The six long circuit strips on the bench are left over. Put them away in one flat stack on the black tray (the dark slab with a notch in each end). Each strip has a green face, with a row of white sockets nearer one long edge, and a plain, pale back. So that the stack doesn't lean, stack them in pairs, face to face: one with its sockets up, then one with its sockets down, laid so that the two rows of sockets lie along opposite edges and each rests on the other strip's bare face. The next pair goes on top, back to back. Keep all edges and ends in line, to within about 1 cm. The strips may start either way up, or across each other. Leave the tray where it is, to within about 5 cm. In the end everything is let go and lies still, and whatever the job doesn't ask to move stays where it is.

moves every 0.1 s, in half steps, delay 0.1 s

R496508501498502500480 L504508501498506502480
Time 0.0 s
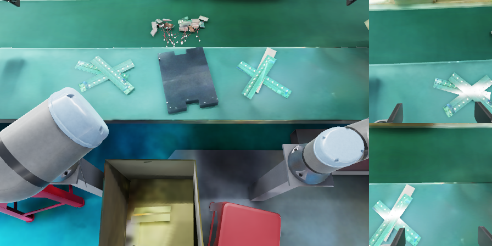C565 R624626405501590544600499499087 L359625406503588546600498496087

R494514501498502500480 L508514501499510504480
R480544503492508503480 L525544502495530515480
R471570507489512506490 L537570504490548524490
R453610512483520509494 L560610506486576535494
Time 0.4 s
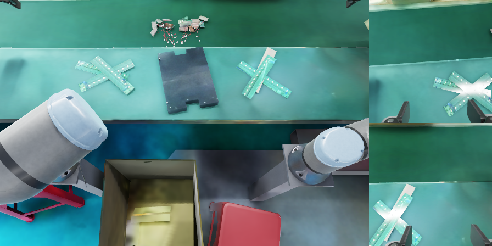C565 R623628405501590543600500498070 L360627406503589546600500491070

R440640515480524512500 L576640507481598544500
R428664517476530512500 L588664507478616548500
R422678516474532513500 L597678508476626551500
R418686516471534511500 L601686507476634549500
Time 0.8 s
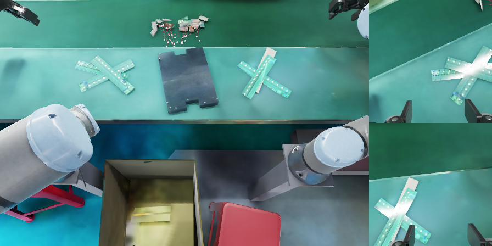C565 R618641407501593537599503490067 L367640407504592539591513462067

R415690515471534511500 L605690506474638547500
R415692515471536509500 L607692506475642543500
R415692515471536509500 L607692506474642539500
R415694515471536507500 L607694506473644533500
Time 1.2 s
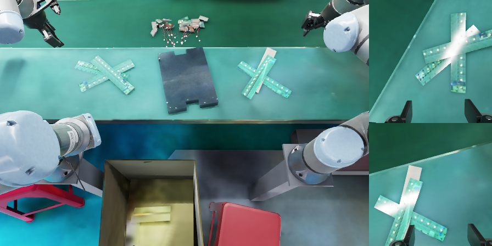C565 R606666410500597524596506474067 L381665408503597525546521414067

R415694515471536507500 L606694504473646529500
R415692515470536505500 L606692504472644523500
R415690515470536505500 L606692504473644519500
R413680515474532502500 L606682504474628515500
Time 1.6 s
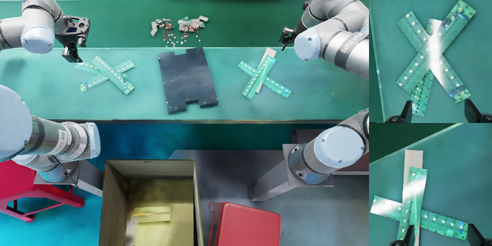C565 R597686412500599514592505461067 L392685409502599514494514401067

R414670517476528502500 L606674504477614510500
R420644516484522501500 L598648505483584507500
R425622515488514500500 L588624505489560504500
R441588510492510501500 L567590503492536501500
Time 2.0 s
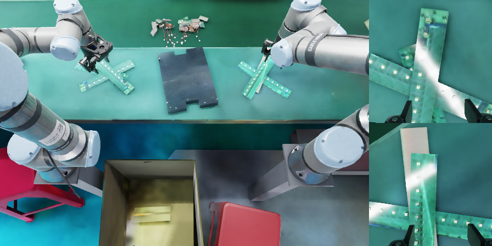C565 R586709414500600502585501448067 L406709410500600502441502419067

R457562507496504501500 L549562504496520501500
R472538505 L531536503498510500500
R482520503 L519520503
R490510502 L511510502
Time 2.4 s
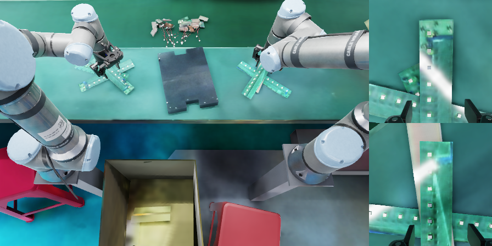C565 R580718415500600500584500446067 L412718410500600500433500426067

R496506501 L504504501
hold
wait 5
R494498491
R489498482
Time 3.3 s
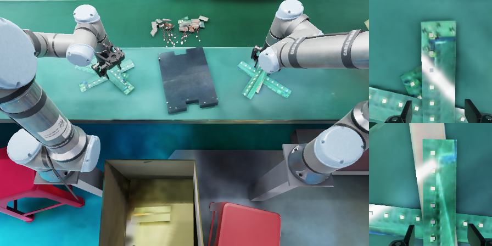C565 R579719415500600500584500446067 L413718411500600500432500427067

R469496451501502506500
R450494421502502510500
R431494392502502514500
R417496370503500516500
